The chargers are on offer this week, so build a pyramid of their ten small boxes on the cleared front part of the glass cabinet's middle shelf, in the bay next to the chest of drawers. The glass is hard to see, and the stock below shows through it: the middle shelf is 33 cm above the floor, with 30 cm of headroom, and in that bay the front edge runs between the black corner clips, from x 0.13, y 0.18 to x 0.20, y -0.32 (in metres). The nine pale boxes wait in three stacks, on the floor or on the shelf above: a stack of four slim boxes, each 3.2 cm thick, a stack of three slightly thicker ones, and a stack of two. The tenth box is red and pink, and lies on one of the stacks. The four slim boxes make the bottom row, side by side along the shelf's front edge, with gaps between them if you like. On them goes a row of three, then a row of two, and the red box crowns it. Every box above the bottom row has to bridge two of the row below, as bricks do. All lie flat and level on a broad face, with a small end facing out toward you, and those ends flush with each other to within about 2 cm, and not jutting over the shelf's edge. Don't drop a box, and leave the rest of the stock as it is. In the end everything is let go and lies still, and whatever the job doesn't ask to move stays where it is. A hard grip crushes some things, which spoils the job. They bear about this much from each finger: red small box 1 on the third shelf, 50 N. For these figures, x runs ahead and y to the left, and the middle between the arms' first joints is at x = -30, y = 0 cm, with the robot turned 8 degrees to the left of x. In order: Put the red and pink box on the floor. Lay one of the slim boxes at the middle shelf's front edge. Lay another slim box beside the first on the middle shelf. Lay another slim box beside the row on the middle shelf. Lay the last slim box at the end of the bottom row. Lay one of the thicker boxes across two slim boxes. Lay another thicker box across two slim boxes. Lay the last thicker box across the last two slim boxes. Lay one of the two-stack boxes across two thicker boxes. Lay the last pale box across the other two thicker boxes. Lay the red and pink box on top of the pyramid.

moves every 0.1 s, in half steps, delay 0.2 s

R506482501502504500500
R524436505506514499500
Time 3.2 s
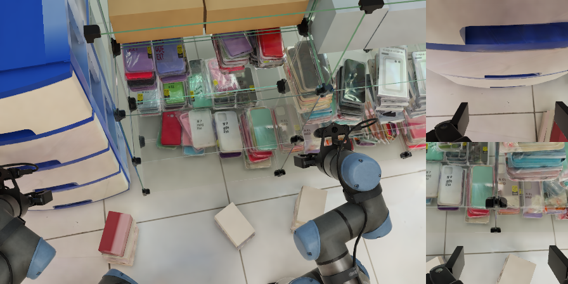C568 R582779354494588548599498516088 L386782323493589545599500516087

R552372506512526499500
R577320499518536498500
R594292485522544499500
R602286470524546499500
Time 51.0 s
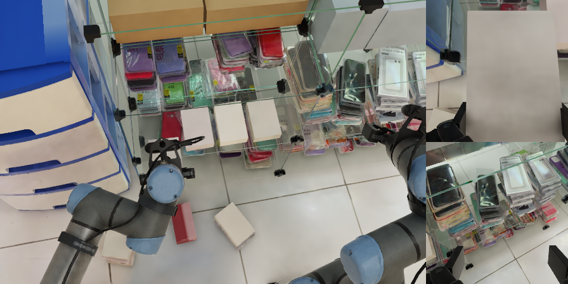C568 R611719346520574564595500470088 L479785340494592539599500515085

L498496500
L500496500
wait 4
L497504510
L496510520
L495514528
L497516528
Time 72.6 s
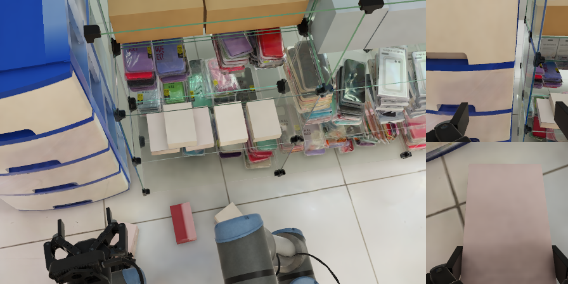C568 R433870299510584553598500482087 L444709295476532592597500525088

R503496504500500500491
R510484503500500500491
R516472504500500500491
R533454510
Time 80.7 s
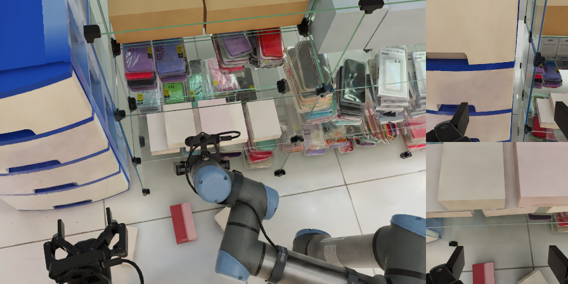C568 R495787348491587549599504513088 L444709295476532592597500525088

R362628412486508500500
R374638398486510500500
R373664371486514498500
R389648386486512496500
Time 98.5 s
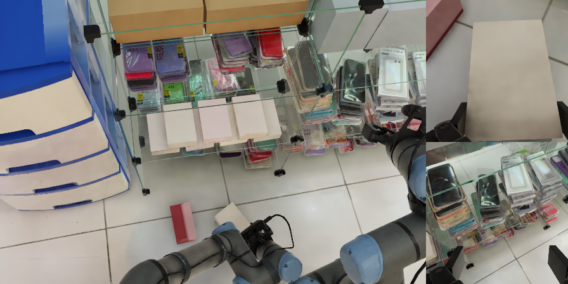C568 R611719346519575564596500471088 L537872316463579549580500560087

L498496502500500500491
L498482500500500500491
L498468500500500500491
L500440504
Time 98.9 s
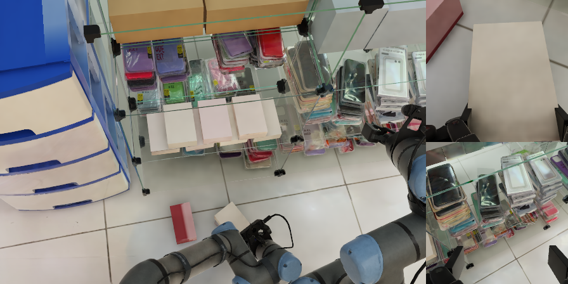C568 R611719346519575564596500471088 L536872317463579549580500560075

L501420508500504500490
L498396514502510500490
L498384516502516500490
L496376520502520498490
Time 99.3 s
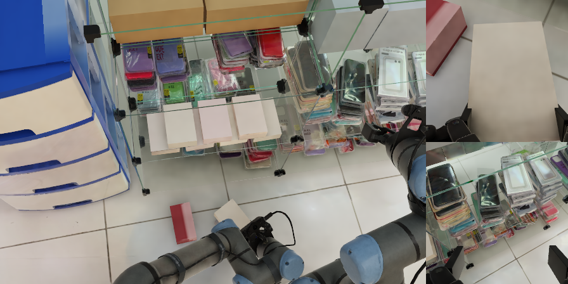C568 R611719346519575564596500471088 L536861318463579549581501559075

L497376524500520498490
L495378526500520500490
L495380528500518500490
L495380528502520500490
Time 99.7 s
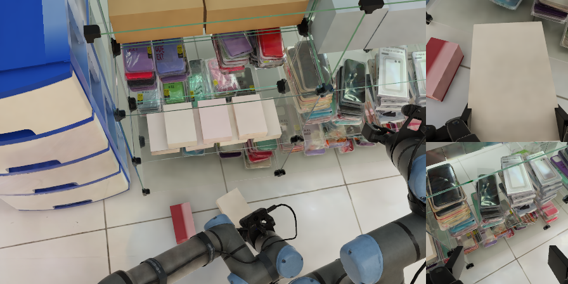C568 R611719346519575564596500471088 L535840321470579554587500549075

L494380530502520498490
L494380532502520500490
L492380533500518500490
L492380535500520500490
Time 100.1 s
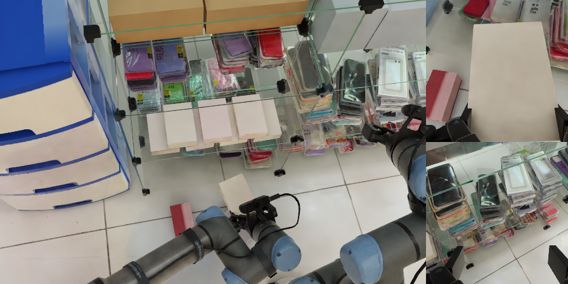C568 R611719346519575564596500471088 L534818326477578558593500538075

L493380537500520500490
L493384541500520500490
L492386545502518500490
L489392557502516498490
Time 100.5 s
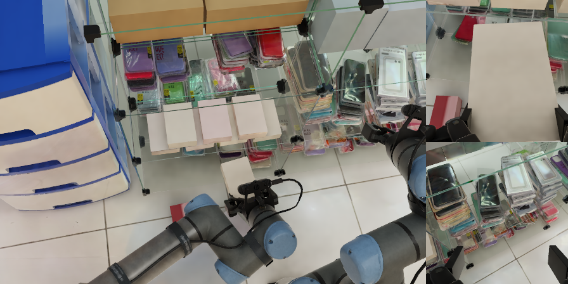C568 R611719346519575564596500471088 L533797333484578560597500526075

L488394565502514498490
L488418565500508500490
L491440557
L496474534
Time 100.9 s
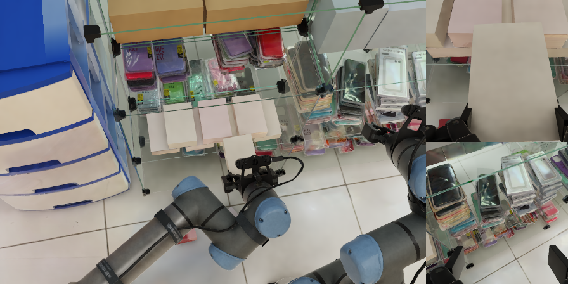C568 R611719346519575564596500471088 L531778343490578562599500516075

L498488514
hold
hold
L499504512
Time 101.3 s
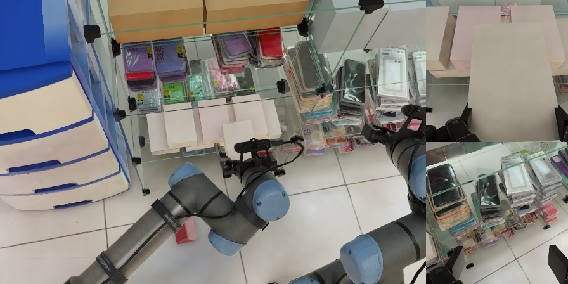C568 R611719346519575564596500471088 L530772349490578562599500516075

L497508522
L496510530
L496510530
L496508530
L496508532
L496508532
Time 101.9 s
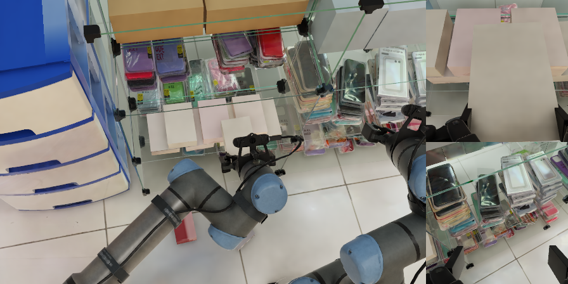C568 R611719346519575564596500471088 L529774354490578562599500516075

L494508532
L494506530
L496506532
L496506532
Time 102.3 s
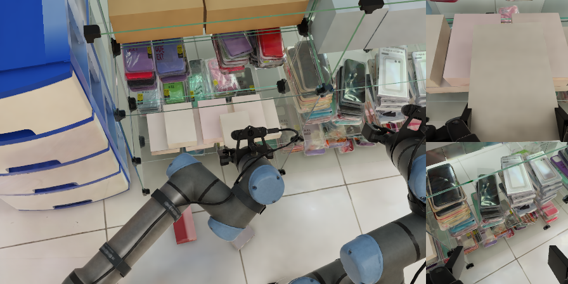C568 R611719346519575564596500471088 L529776359490578562599500516075

L496506532
L494504532
L496504532
L496504532
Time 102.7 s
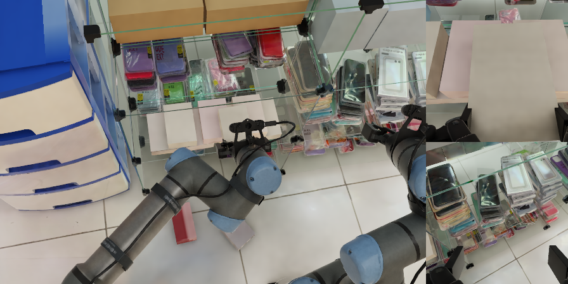C568 R611719346519575564596500471088 L528777364490578562599500516075

L496506532
L496504532
L496504532
L496504532
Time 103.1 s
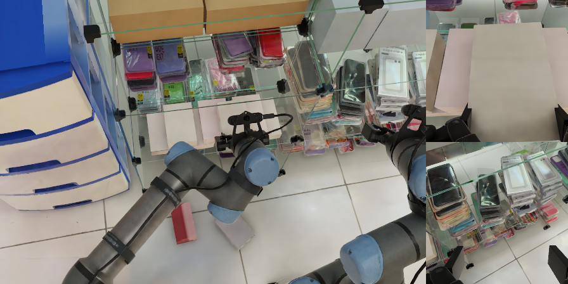C568 R611719346519575564596500471088 L527778370490578562599500516075

L494506532
L494508530
L496508530
L498510518
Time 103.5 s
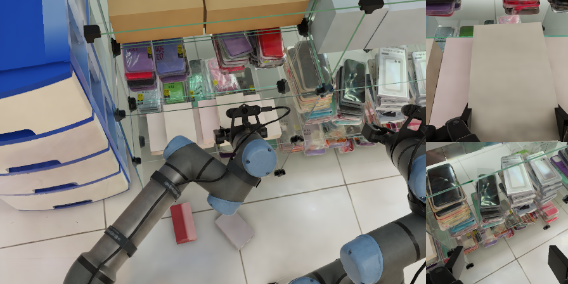C568 R611719346519575564596500471088 L526779375490578562599500516075

L499508510
L500506498500500500514
L500502496500500500513
L502502484500500500513
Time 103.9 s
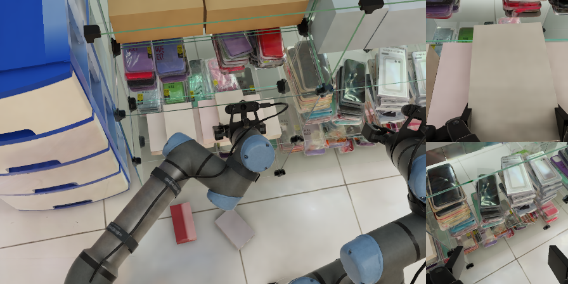C568 R611719346519575564596500471088 L526781378490578562599500516075

L503498474500500500505
L504492468
L504490468
L505482462
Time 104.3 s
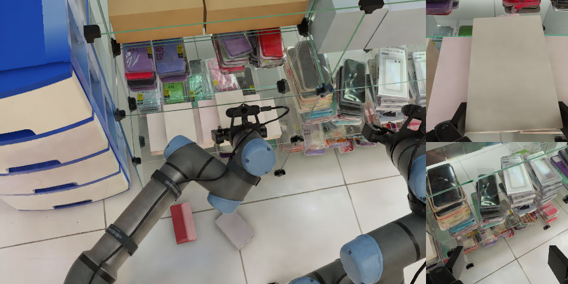C568 R611719346519575564596500471088 L526781375490578562599500516088

L505474456
L507462442
L509454431
L507458440
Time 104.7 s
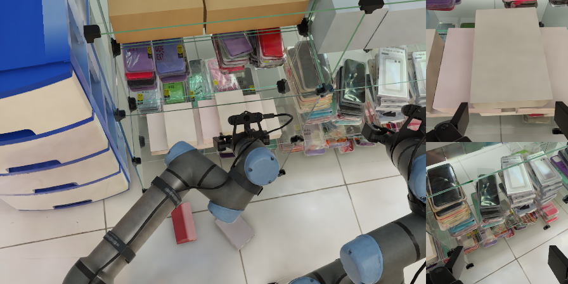C568 R611719346519575564596500471088 L527778368490578562599500516088

L505468458
L505472462
L508464451
L505472462
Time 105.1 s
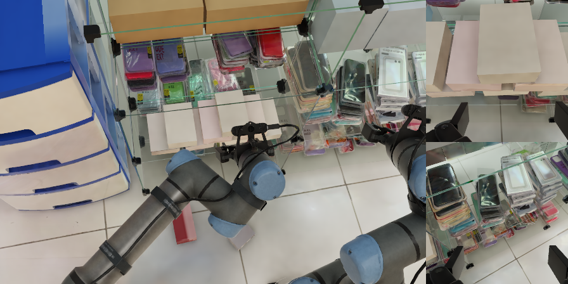C568 R611719346519575564596500471088 L529772359490578562599501516088

L502486484
L498496500
hold
hold
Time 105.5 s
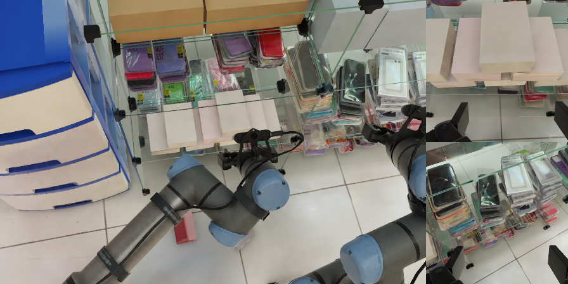C568 R611719346519575564596500471088 L530769353490578562599500516088

L504508499500498498500
L519542492497496496500
L541590481491490493500
L560644467485484490500
L570682452483478488500
L573712434481474488500
L567728416479470489500
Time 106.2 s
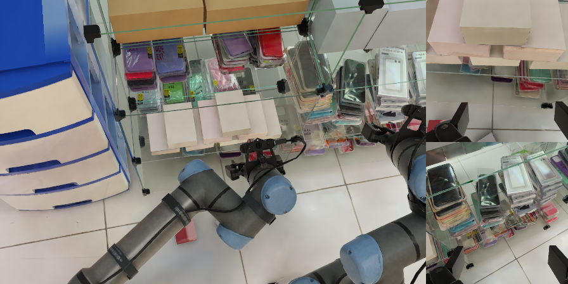C568 R611719346519575564596500471088 L537786349490582556597496523088

L555738398479468491500
L538738386481466494500
L523728380482466496500
L507710380484466498500
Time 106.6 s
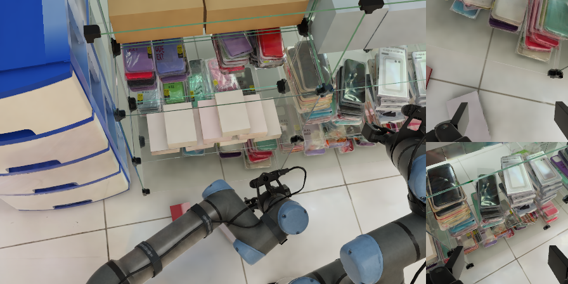C568 R611719346519575564596500471088 L548827334486589543591494542088

L494682386488468501500
L486650400490472503500
L484612421494478503500
L488570450496486501500
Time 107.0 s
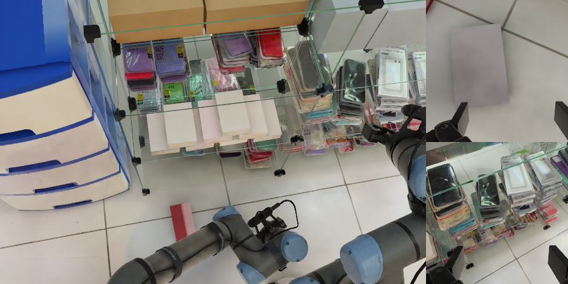C568 R611719346519575564596500471088 L549863313479593531580497560088

L493532477
L499510494
hold
hold
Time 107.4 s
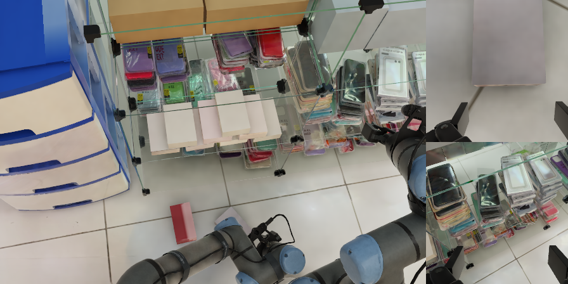C568 R611719346519575564596500471088 L548875304476593527575499567088

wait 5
L498510502
L496522503502502502500
L493528505
L491528509503500504500
L488520513507500507500
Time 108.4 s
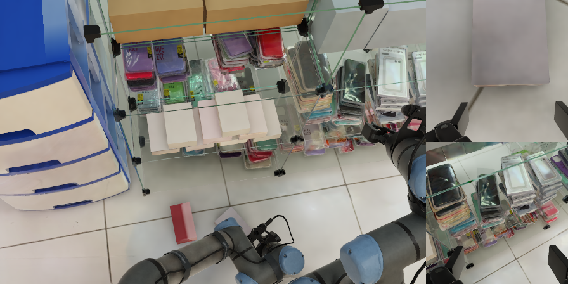C568 R611719346519575564596500471088 L547878304476593528575500566088

L483516520511500509500
L481506522511500509500
L479502524511500509500
L479498524511500509500
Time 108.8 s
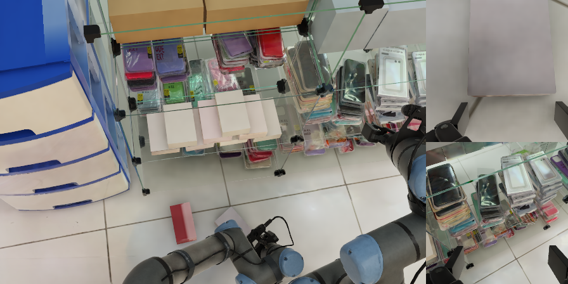C568 R611719346519575564596500471088 L545881307472590532575500566088

L477500525513500512500
L479500524511500509500
L477500523511500511500
L481498520511500509500
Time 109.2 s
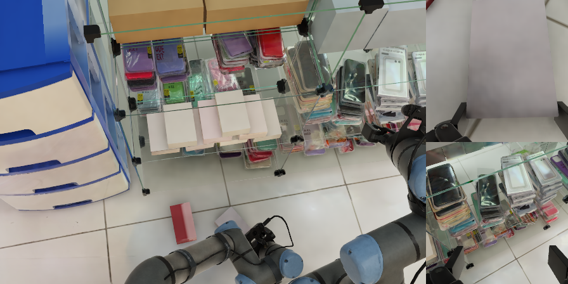C568 R611719346519575564596500471088 L541881311466586539575500566088

L481500520509500509500
L490498513505500505478
L493500507502500502478
L498496504500500500479
